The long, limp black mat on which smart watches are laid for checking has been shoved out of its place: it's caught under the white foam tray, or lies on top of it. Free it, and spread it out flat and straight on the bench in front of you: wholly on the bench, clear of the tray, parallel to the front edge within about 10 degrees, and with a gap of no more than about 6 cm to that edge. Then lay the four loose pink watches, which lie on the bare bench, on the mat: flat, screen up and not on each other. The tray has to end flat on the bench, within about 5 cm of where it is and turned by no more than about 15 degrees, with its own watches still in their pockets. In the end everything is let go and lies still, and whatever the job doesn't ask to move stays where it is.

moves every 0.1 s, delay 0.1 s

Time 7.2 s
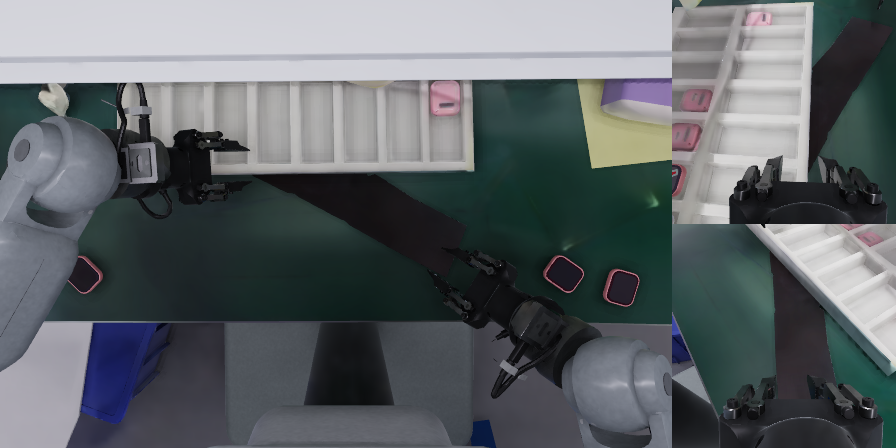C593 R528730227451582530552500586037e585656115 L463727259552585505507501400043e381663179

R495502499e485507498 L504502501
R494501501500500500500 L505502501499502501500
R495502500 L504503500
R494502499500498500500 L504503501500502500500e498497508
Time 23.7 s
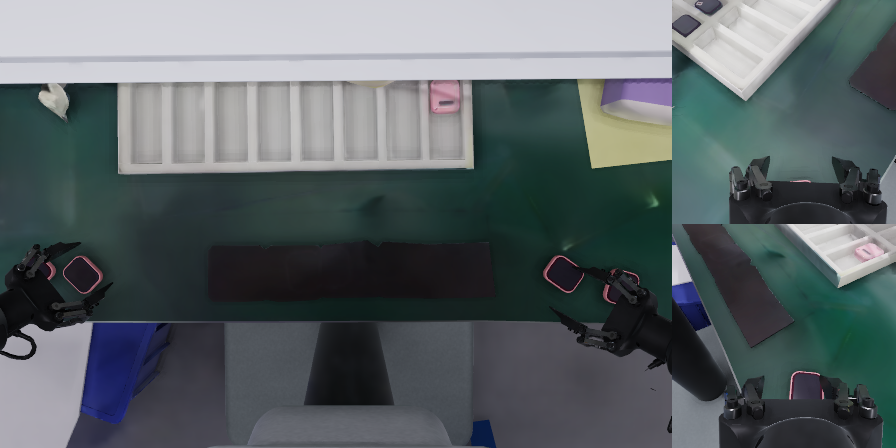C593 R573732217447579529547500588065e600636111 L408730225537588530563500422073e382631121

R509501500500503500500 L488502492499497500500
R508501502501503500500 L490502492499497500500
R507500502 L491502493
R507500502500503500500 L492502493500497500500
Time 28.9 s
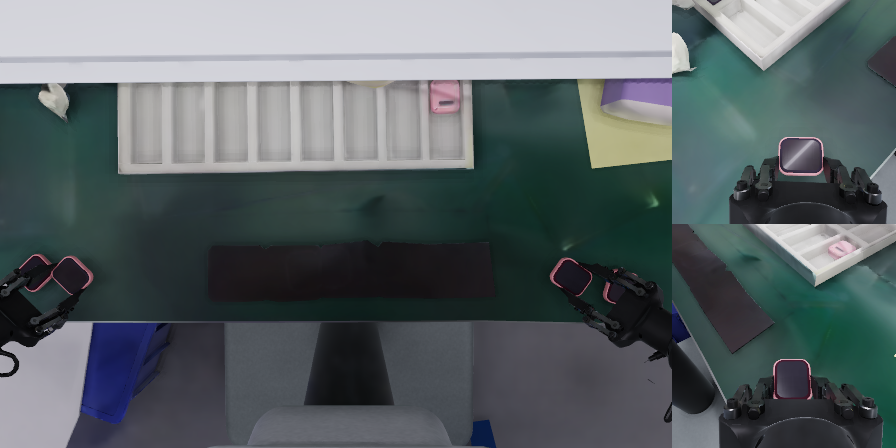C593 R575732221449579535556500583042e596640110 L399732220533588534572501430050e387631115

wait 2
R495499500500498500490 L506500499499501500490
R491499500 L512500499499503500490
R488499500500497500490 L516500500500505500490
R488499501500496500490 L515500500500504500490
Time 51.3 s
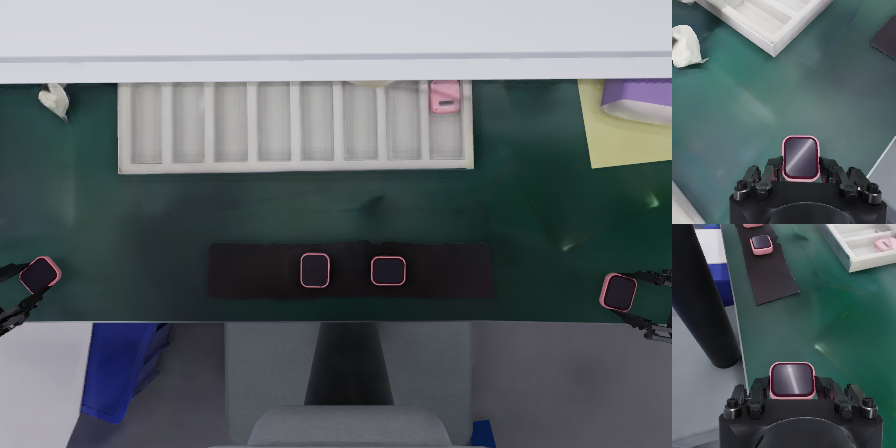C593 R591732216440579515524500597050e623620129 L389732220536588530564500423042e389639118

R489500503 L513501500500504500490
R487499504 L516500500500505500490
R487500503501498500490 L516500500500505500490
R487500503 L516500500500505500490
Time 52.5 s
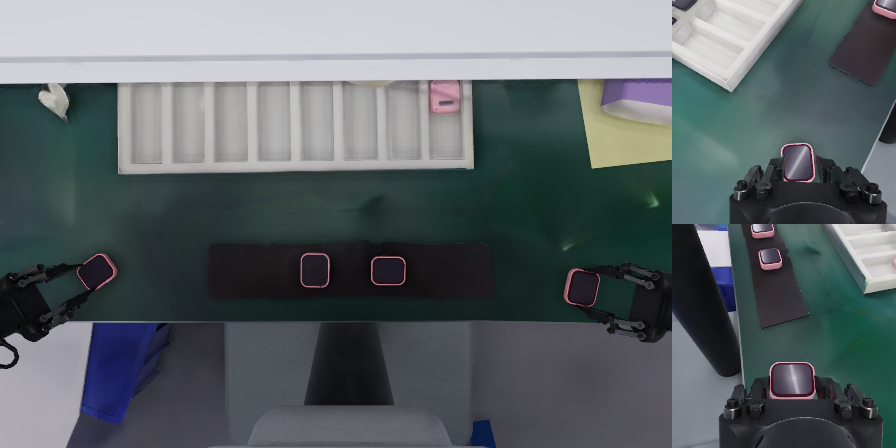C593 R578731217440579511519501598050e624621131 L405732220541588524551499414035e387638119

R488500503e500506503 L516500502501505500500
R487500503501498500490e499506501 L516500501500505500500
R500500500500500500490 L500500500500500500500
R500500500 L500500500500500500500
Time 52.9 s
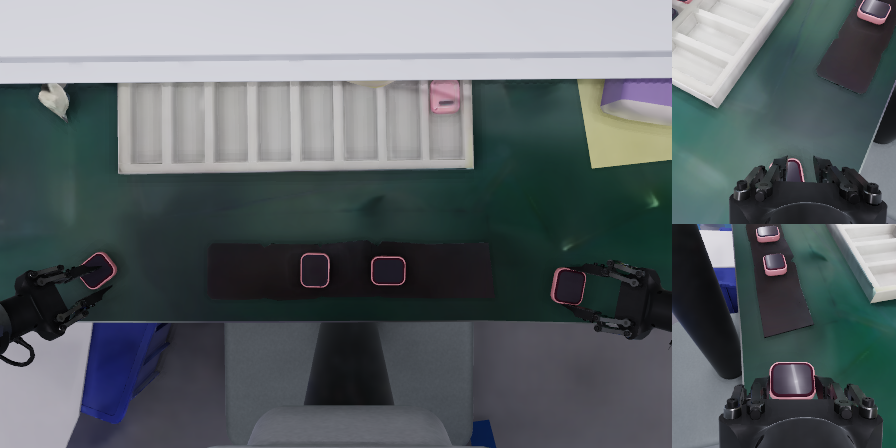C593 R574731218440579509516500599050e624622132 L411732220542588522547499412031e386638120

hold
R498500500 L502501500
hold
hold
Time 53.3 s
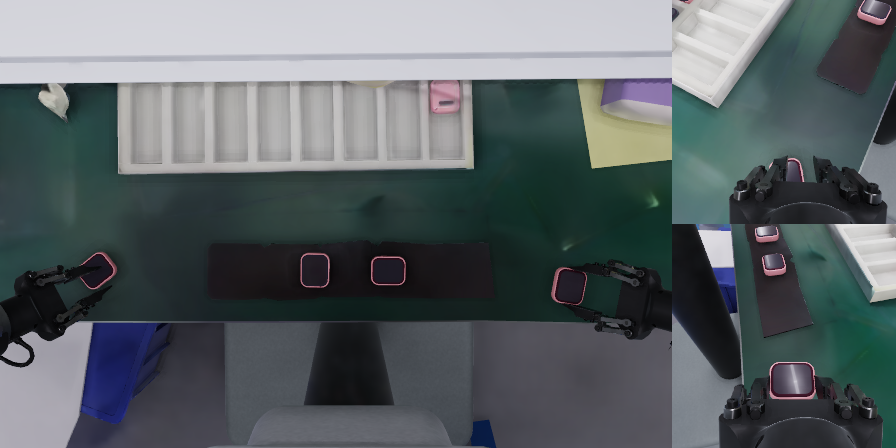C593 R574731218440579510517501599050e624622132 L411732220542588522547499412031e386638120

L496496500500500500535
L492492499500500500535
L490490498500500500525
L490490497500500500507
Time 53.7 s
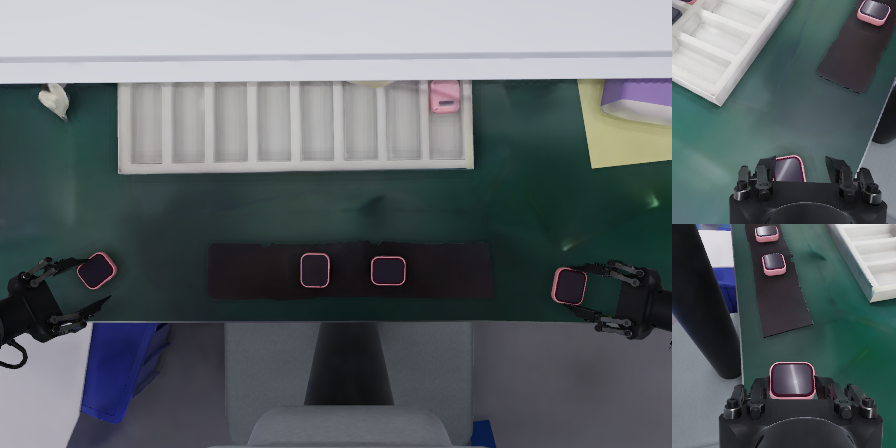C593 R574731218440579510517501599050e624622132 L409730219542588521547499412061e386637119

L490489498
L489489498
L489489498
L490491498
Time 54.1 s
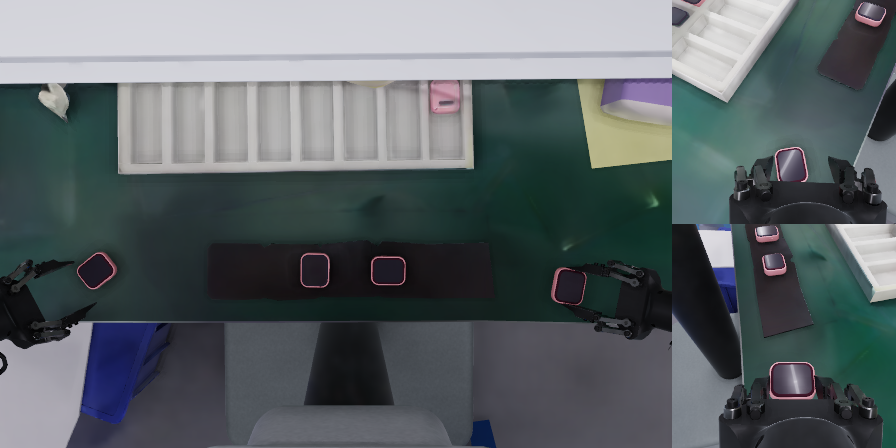C593 R574731218440579510517501599050e624622132 L405725218542588521547499412065e386635118

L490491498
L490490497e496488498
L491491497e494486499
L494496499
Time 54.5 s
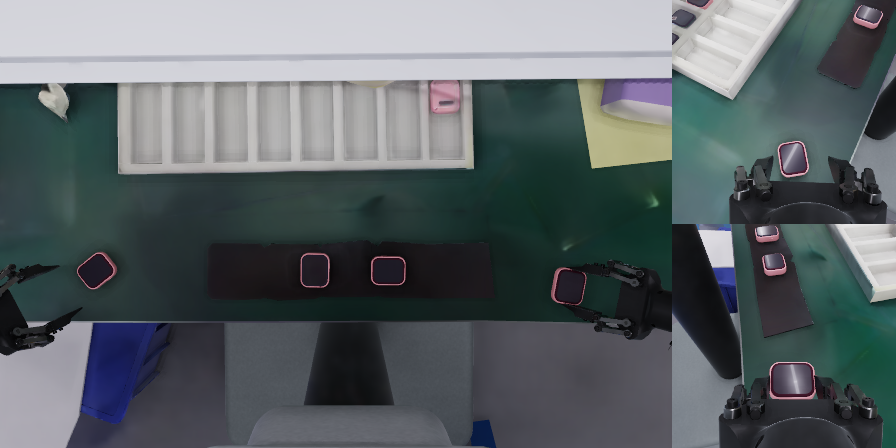C593 R574731218440579510517501599050e624622132 L402721217543588521547499412065e386633117

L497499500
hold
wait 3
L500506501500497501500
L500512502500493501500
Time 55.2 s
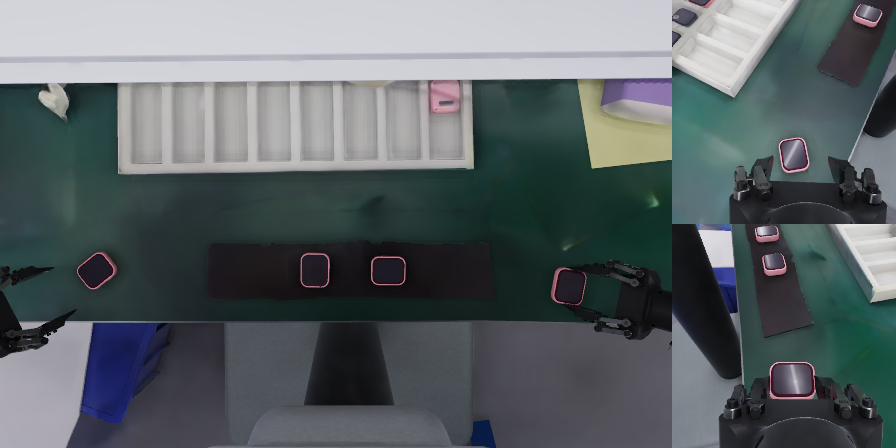C593 R574731218440579510517501599050e624622132 L400721217542588522548499412065e385631117

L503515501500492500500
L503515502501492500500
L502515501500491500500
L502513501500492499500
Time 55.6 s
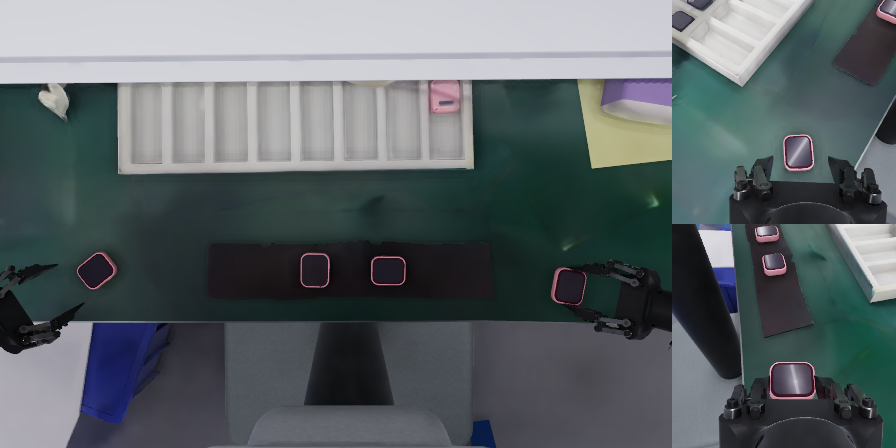C593 R574731218440579510517501599050e624622132 L401727218538589527559500419065e389634115

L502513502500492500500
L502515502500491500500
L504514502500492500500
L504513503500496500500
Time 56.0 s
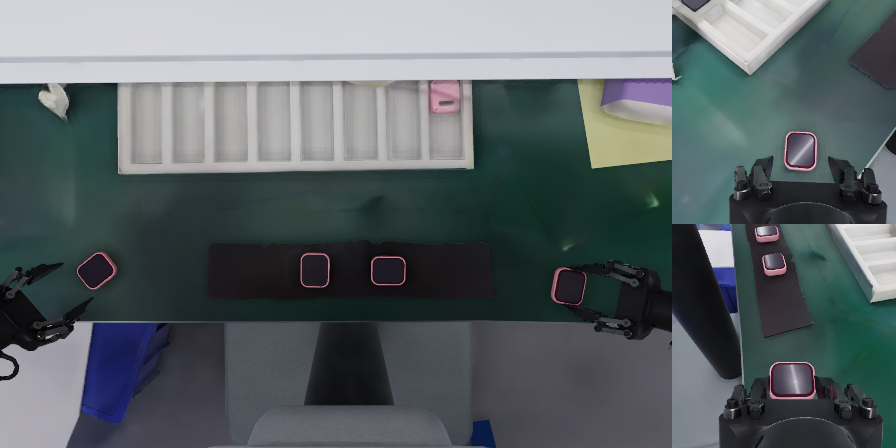C593 R574731218440579510517501599050e624622132 L401733218534589532568500427065e392637114

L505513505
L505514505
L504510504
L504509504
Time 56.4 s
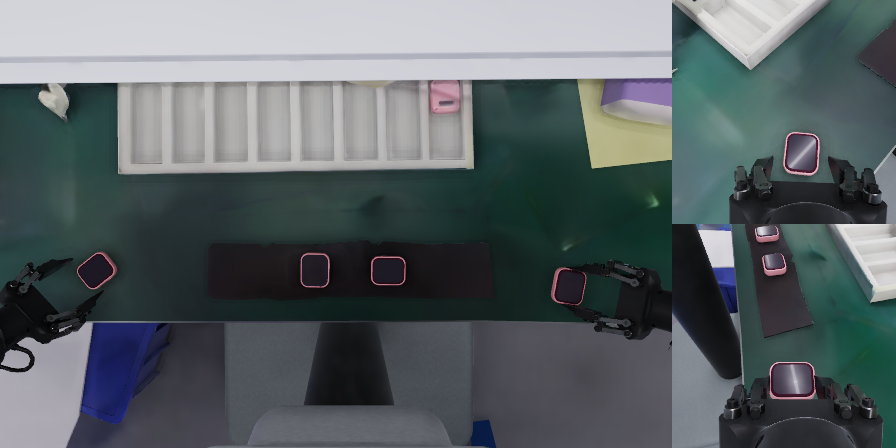C593 R574731218440579510517501599050e624622132 L403737220534588532569500427065e392640115

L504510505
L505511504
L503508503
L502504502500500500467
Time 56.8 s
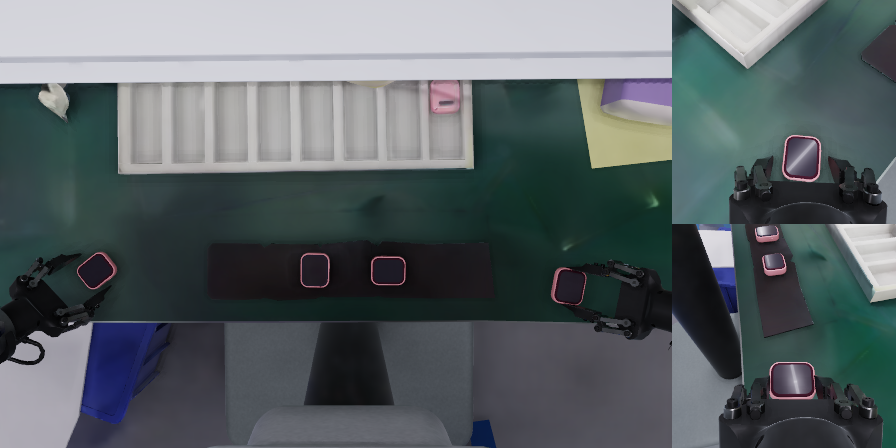C593 R574731218440579510517501599050e624622132 L404741221534588532569500427065e392642116

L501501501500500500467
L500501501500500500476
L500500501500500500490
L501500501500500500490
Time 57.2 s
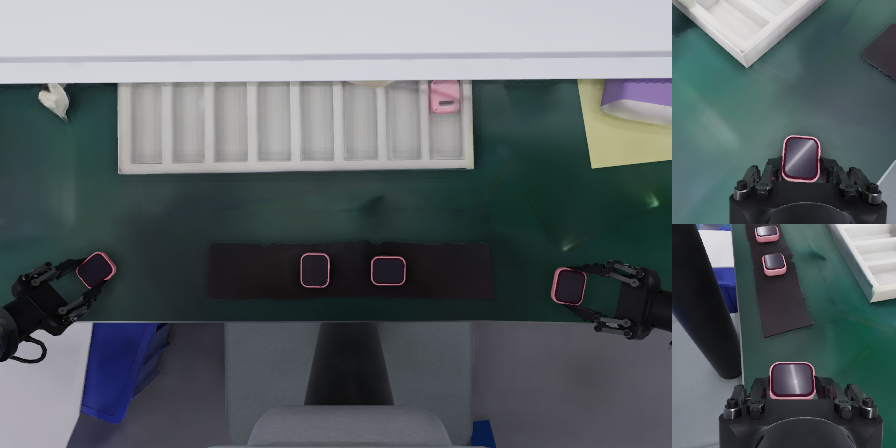C593 R574731218440579510517501599050e624622132 L404741221534588532569500428042e392642117

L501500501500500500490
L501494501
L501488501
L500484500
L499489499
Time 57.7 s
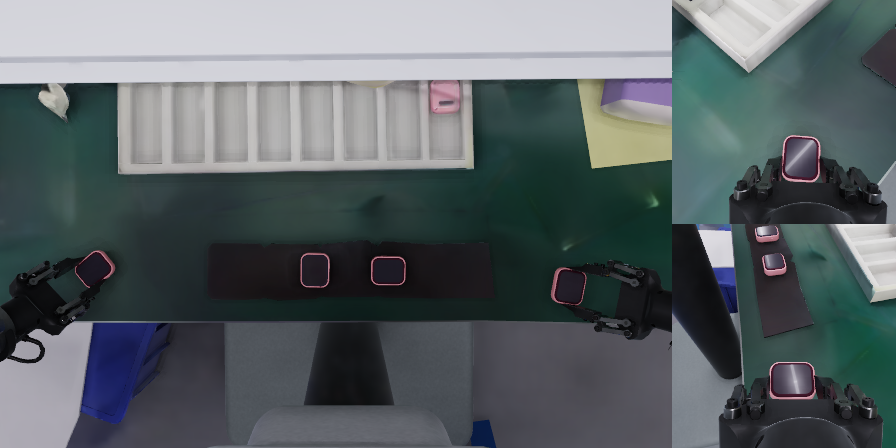C593 R574731218440579510517501599050e624622132 L404739222534588532569500427042e392642116

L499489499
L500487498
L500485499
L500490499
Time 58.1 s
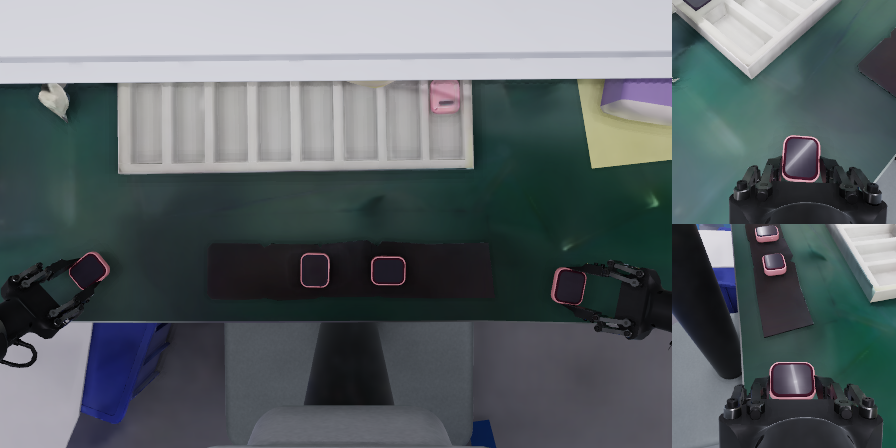C593 R574731218440579510517501599050e624622132 L404734222534588532569500427042e392640115

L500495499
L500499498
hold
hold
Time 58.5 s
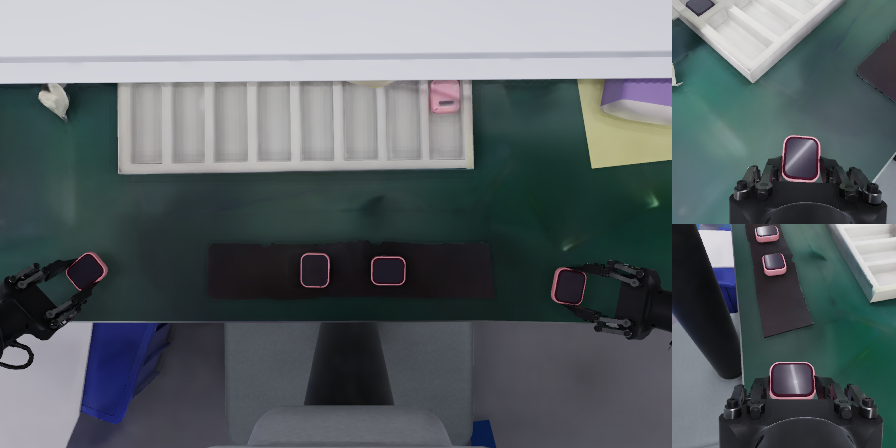C593 R574731218440579510517501599050e624622132 L404732222534588532569500427042e392639115

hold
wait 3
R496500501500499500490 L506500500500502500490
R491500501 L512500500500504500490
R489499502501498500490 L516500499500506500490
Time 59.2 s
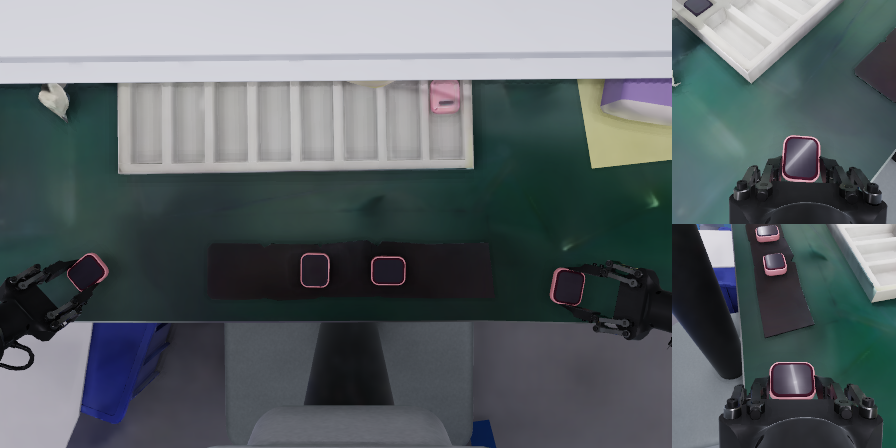C593 R573732218440579509516501599050e624622132 L405732222534588532568500426042e392639115

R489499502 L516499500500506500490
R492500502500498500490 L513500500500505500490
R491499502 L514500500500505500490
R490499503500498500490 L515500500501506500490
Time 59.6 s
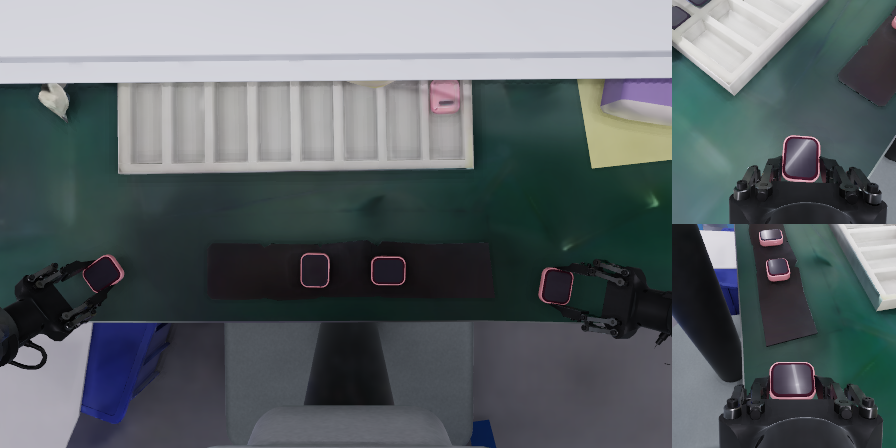C593 R569732218440579508515501599050e625623133 L411732221536589529562500422042e390638116

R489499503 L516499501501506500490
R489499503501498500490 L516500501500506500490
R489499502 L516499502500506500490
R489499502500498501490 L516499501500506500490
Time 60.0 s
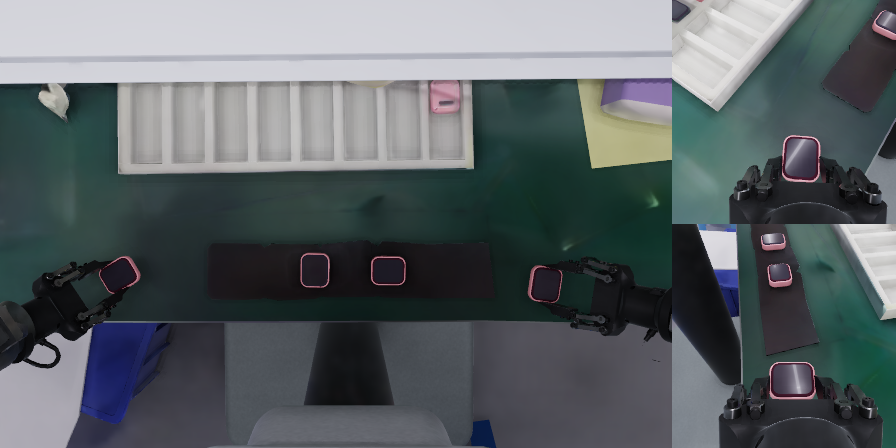C593 R565732218440579508513500599050e626623135 L417732221539589526556500417042e388638118

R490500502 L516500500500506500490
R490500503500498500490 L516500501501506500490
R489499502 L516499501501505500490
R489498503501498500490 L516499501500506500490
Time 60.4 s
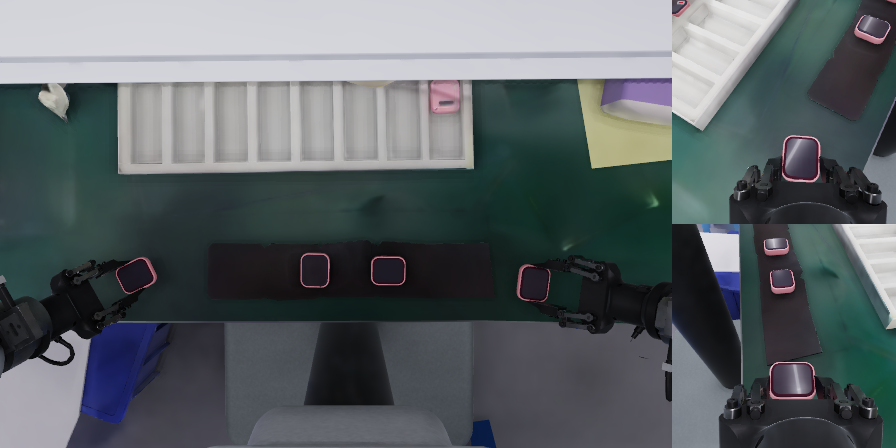C593 R560732219439579506511501599050e627624137 L424732221541588522548500413042e385638121

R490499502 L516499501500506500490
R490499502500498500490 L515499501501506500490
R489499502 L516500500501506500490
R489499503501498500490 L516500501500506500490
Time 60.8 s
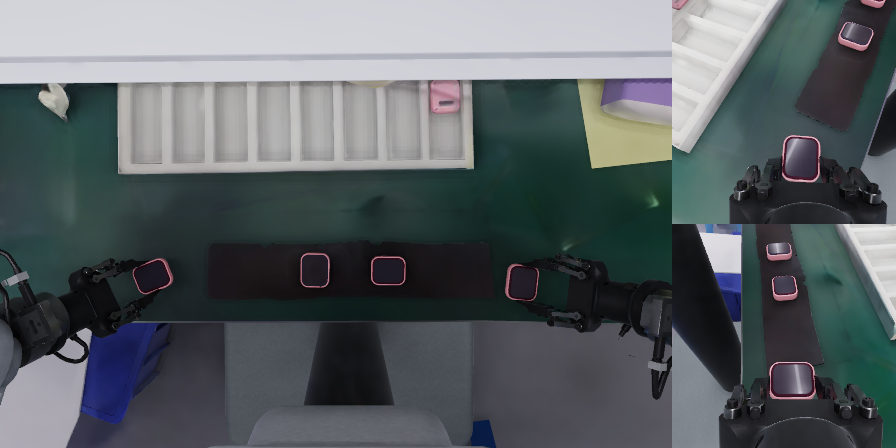C593 R557731219439579505509501600050e627625139 L429732220542588519542500409042e383639123

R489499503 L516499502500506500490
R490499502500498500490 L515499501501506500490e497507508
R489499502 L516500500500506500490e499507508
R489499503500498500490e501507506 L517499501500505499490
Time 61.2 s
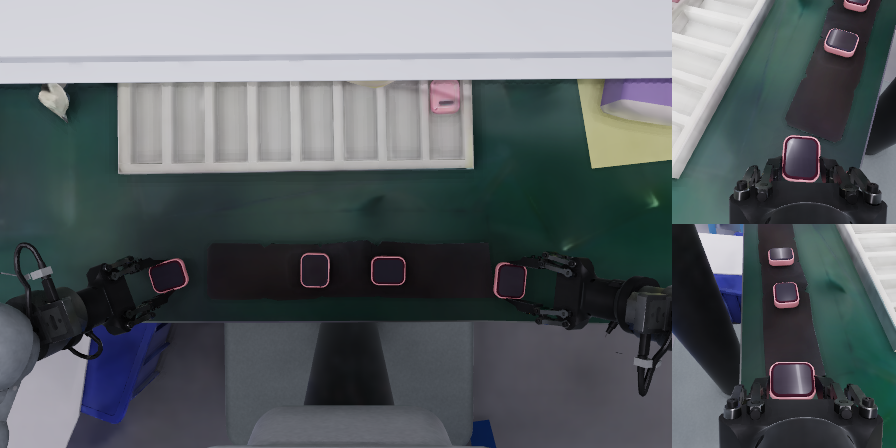C593 R553731220439579504507500600050e628626141 L435732220544589516535500406042e381640127

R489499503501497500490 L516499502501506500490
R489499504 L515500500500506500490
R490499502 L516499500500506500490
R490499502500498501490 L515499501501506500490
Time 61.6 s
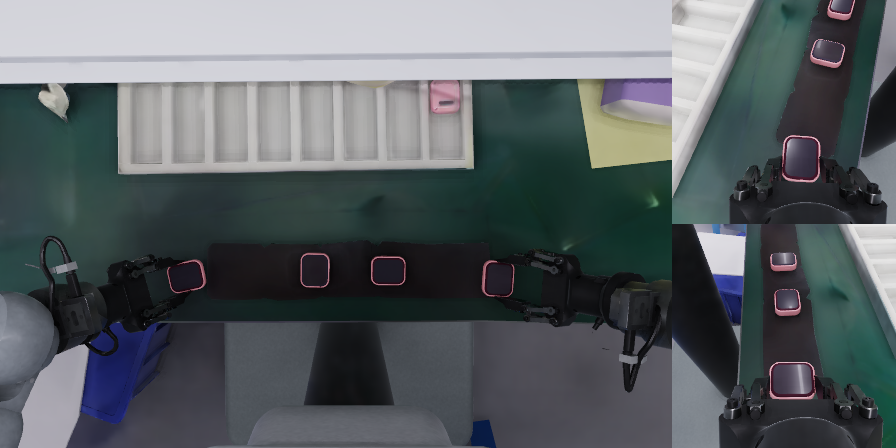C593 R548731220439579503505500600050e629628144 L441732220545588512526499404042e379642132

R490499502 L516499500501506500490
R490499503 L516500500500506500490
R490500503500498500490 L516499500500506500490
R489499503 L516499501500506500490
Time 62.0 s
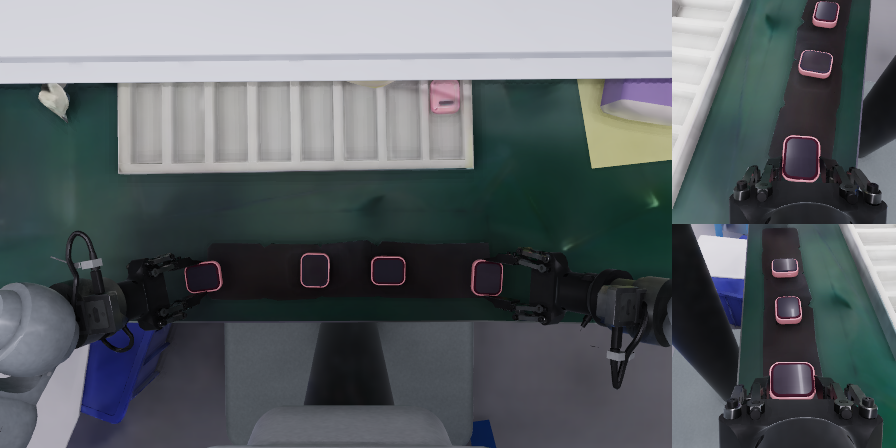C593 R544731220438579502504501600050e629629146 L447732220546588509519500402042e378644136

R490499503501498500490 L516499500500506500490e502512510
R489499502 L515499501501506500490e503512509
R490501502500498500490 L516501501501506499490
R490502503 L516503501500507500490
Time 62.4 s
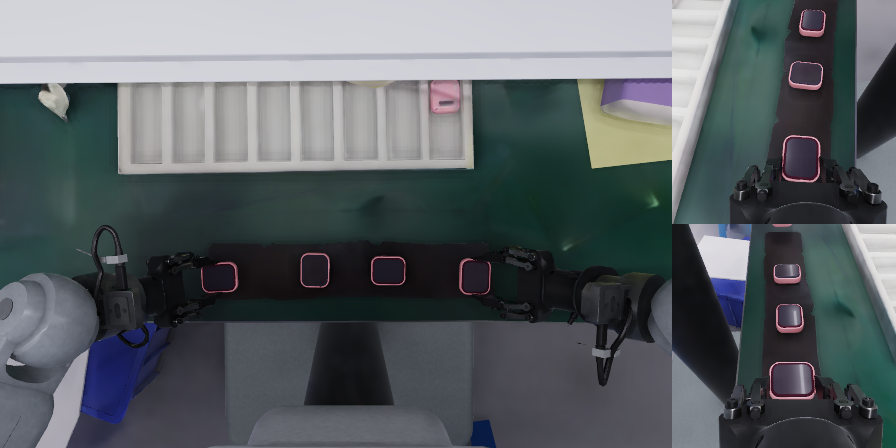C593 R540731221438579501501500600050e630631149 L453731220546588505511500401042e378648140

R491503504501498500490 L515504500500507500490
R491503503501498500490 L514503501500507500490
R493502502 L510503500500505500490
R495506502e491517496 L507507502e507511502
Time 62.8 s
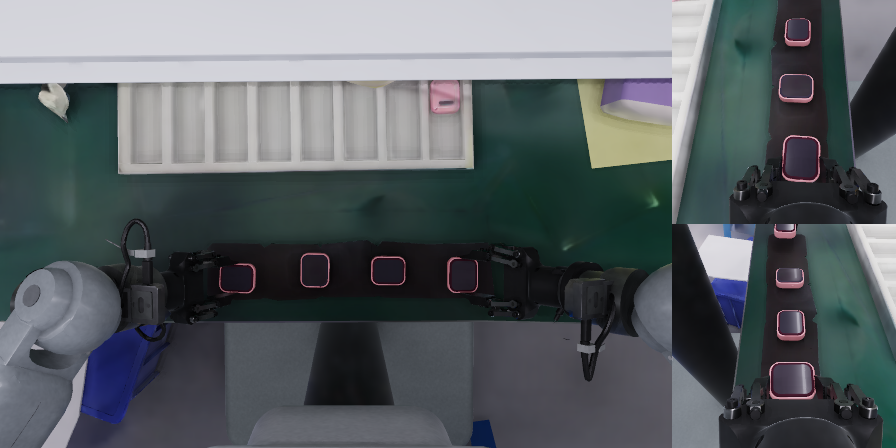C593 R536733221438579499499500600050e629635151 L459733220547588500501500400042e379653145

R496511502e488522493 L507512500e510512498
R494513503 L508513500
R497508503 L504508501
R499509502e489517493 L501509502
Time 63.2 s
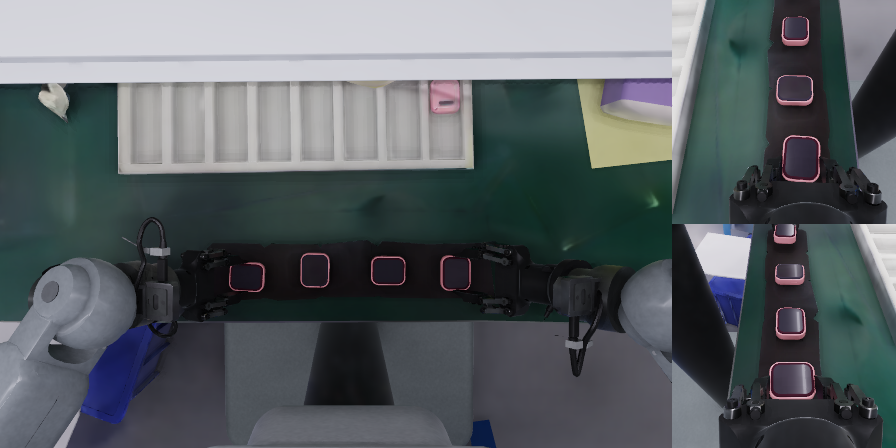C593 R534737222438579499499500600050e625641149 L461737220547588500501499400042e381656146

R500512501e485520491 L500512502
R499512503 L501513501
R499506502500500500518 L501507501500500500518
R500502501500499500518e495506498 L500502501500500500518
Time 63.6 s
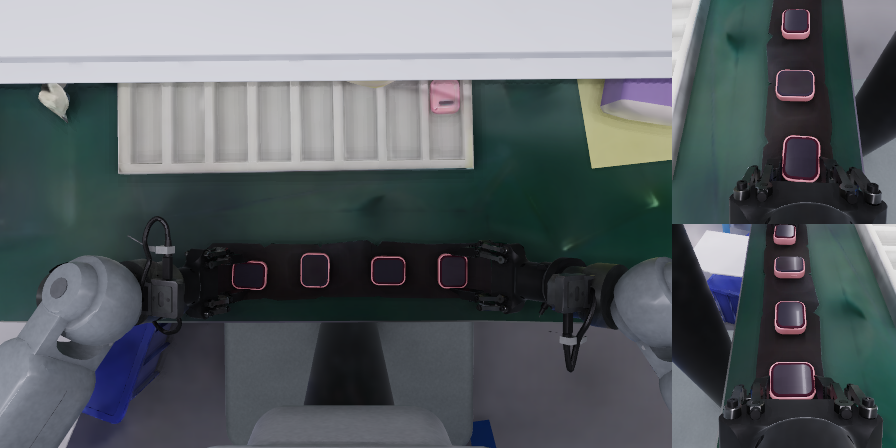C593 R534740222438579499499499600051e622645147 L461740220547588500501499400044e382657146

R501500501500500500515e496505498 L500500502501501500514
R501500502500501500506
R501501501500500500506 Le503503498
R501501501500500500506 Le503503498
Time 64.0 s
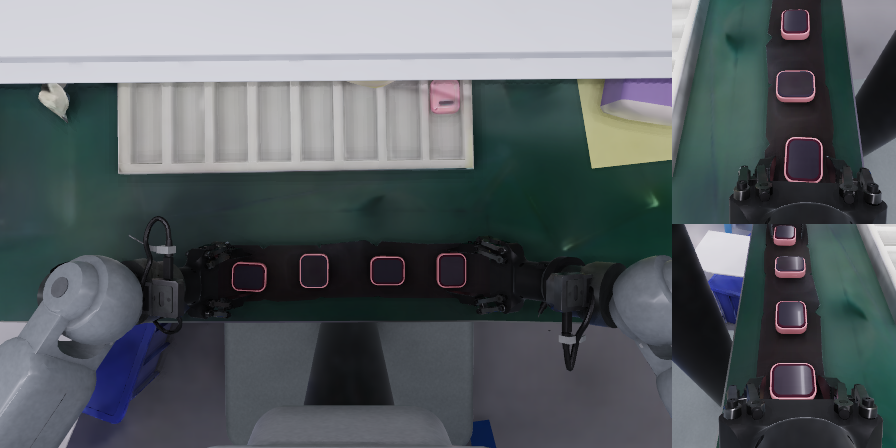C593 R534740222438578499498500600061e622646146 L461741220547588500500500400058e382657146

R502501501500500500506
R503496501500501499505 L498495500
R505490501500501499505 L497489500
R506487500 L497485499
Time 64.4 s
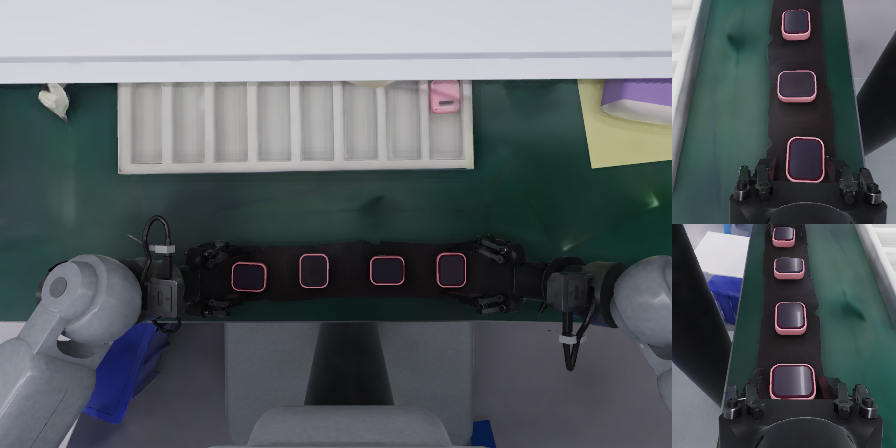C593 R535739222438579500499500600065e622646146 L461739221547588500500500400058e382657146

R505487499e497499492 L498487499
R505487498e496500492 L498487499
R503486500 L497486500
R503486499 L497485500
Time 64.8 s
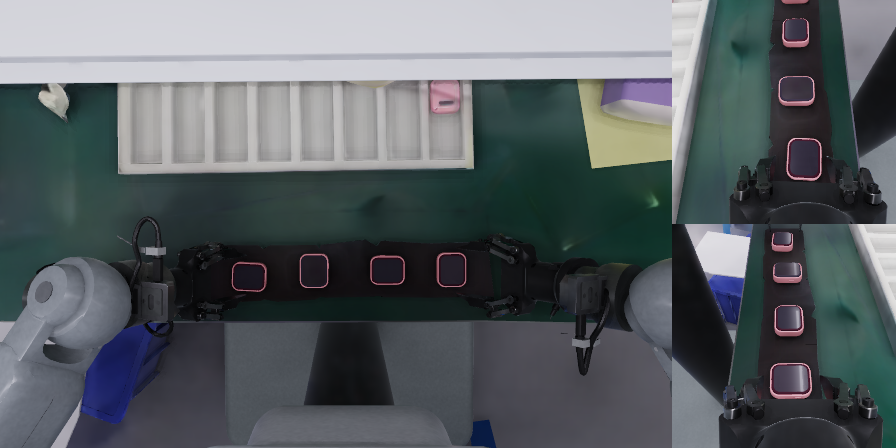C593 R537734222439579500499499600066e622644144 L460734220547588500500500400058e381655145

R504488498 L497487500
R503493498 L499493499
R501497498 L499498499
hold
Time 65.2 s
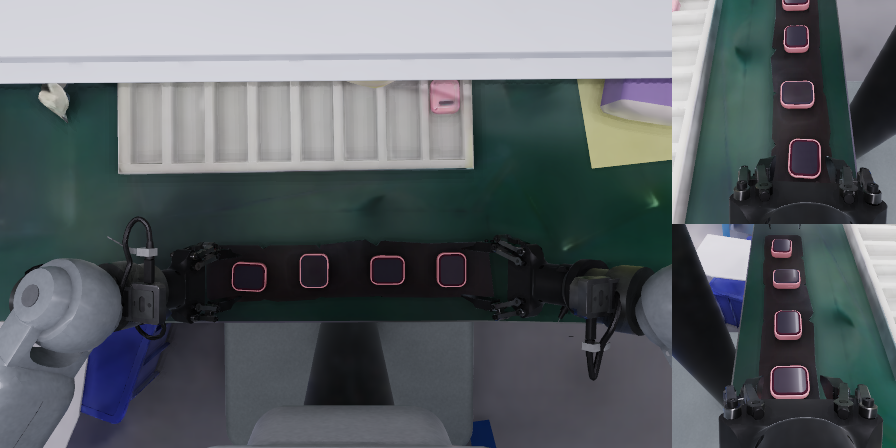C593 R538731222439579500499499600066e622642143 L459730221547588500500500400058e379653145

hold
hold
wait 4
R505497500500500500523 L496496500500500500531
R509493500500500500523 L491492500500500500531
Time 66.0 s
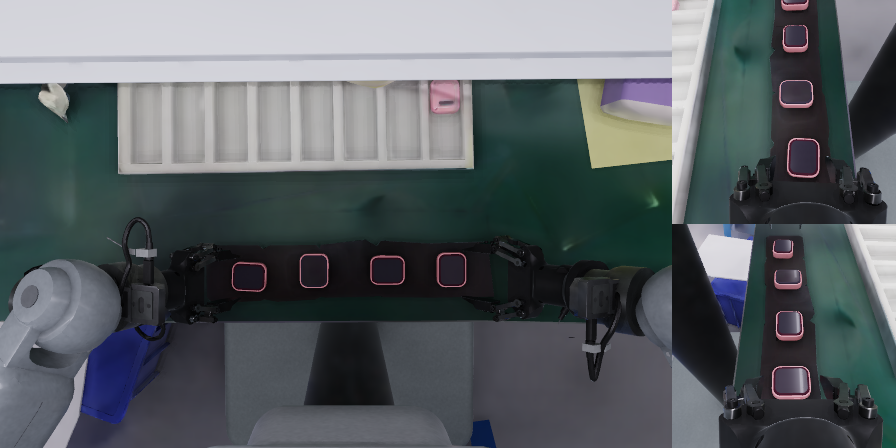C593 R538730222438579499499500600073e623641143 L459730220547588500500500400068e379652145

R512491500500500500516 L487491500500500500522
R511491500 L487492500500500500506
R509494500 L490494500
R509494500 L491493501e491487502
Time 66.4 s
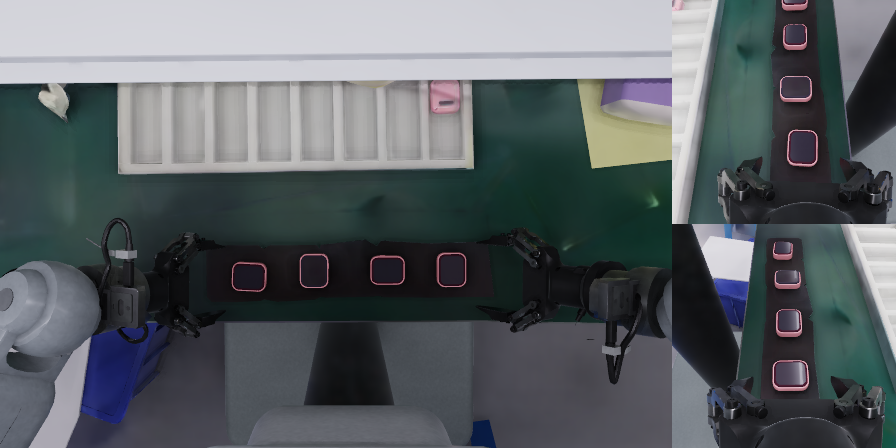C593 R542726222438579499499500600088e623639141 L454726220547588500500500400089e377648143

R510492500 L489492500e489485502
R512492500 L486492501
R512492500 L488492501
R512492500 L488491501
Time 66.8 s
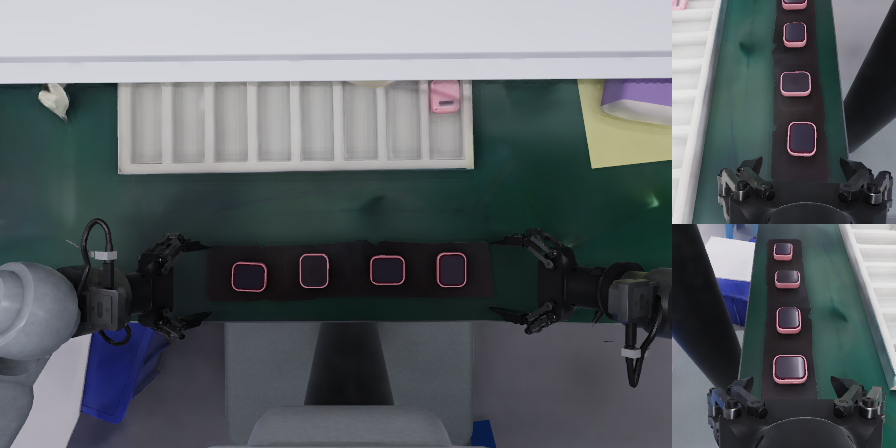C593 R546723222438579499498500600088e624636140 L450723220547588500500500400089e374644143

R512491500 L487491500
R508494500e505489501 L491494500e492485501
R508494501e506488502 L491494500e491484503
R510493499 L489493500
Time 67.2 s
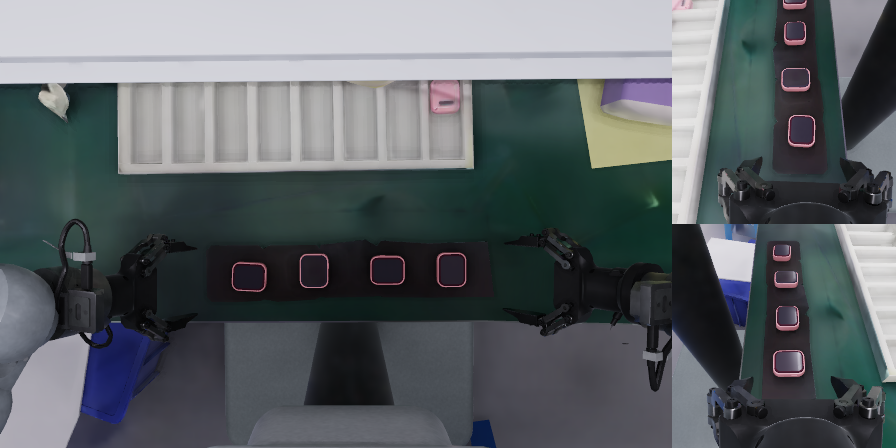C593 R549720222438579500499500600088e624634138 L446720220547588500500500400089e372640142

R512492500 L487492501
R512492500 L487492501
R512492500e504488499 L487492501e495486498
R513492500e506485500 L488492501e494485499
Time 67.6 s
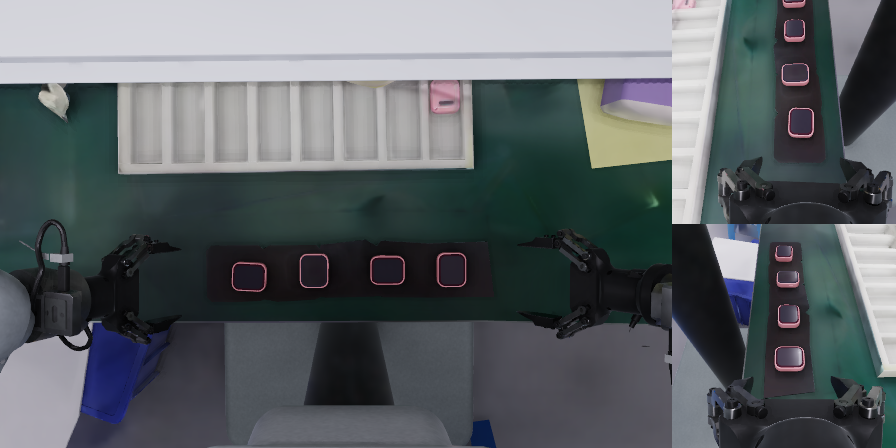C593 R553717222438578499498499600088e625631138 L442717220547588500500500400089e371636140

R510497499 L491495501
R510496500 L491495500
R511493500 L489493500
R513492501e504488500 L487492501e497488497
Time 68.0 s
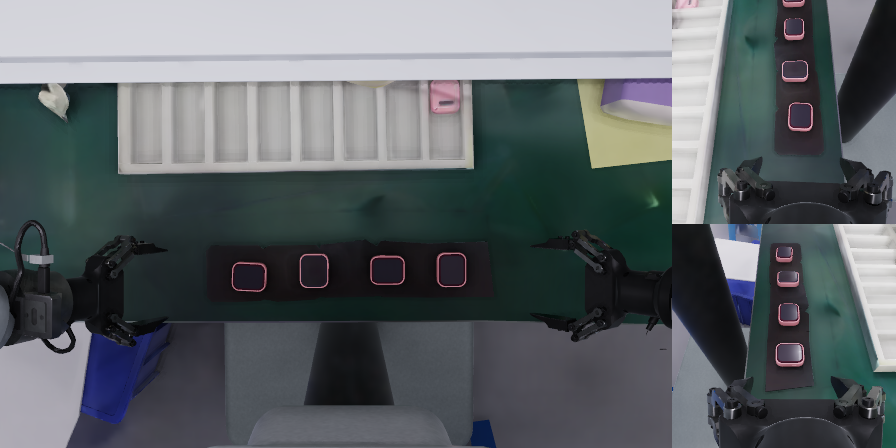C593 R557714222438579499498500600088e626627137 L438714220547588500500500400089e370632140

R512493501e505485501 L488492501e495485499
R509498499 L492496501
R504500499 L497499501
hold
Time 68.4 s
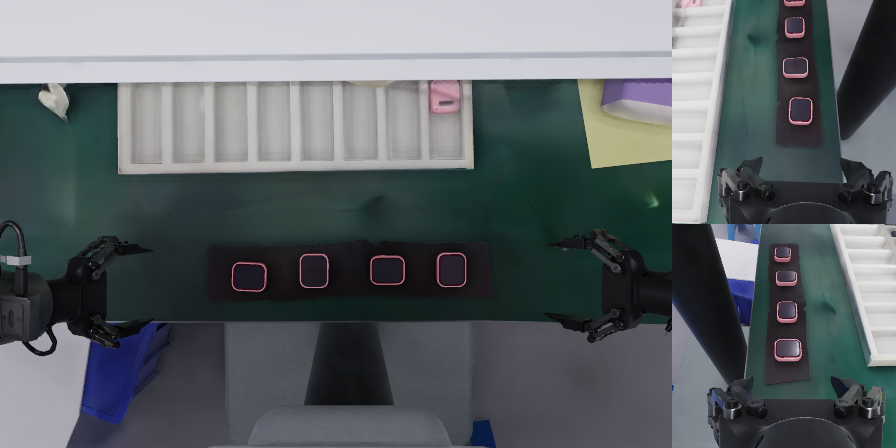C593 R560712222438579499498500600088e627624137 L434712220547588500500500400089e369629139

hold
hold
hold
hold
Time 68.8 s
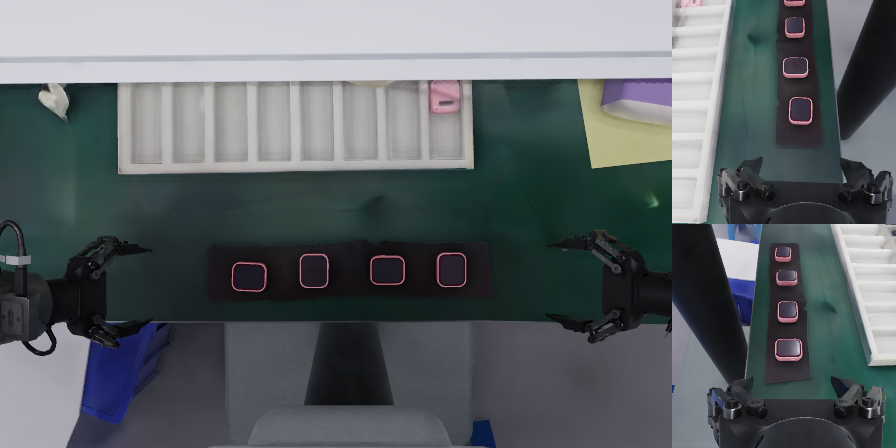C593 R561712222438579499498500600088e627623137 L434712220547588500500500400089e369629139

hold
hold
hold
hold
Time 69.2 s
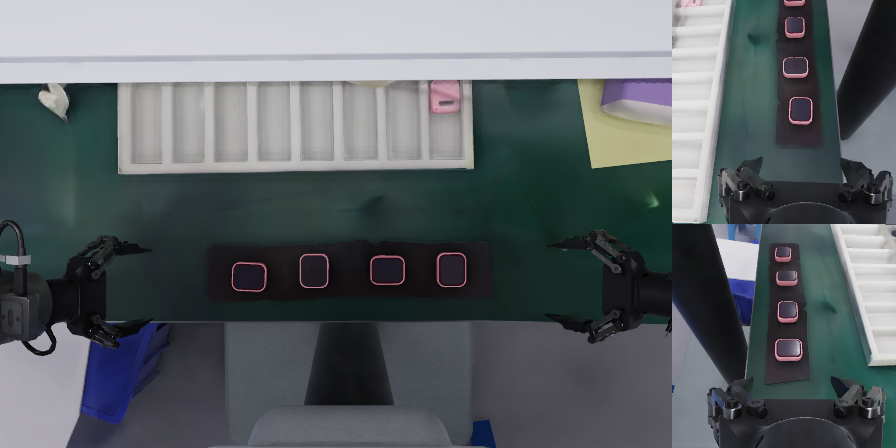C593 R561712222438579499498500600088e627623137 L434712220547588500500500400089e369629139

hold
hold
hold
hold
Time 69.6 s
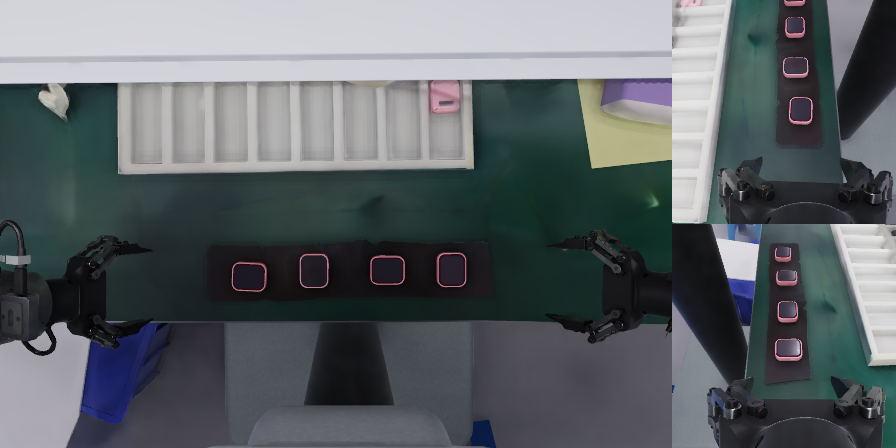C593 R561712222438579499499500600088e627624137 L434712220547588500500500400089e369629139

done
